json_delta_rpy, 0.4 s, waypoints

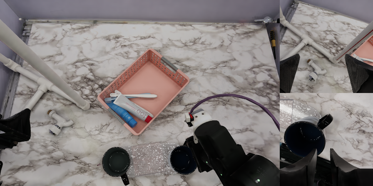R 183 -178 133, 36 18 -91, 45 -89 0, 25. L 255 335 272, 98 6 -20, 11 -96 27, 86. Camera 148 0 756, 34 1 -94, 2 -100 0

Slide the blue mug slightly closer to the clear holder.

{"right": {"position": {"x": -4.6, "y": -2.2, "z": -10.7}, "rotation": {"roll": -1.1, "pitch": 2.5, "yaw": -0.7}}, "left": {"position": {"x": 0.0, "y": 0.0, "z": 0.1}}}
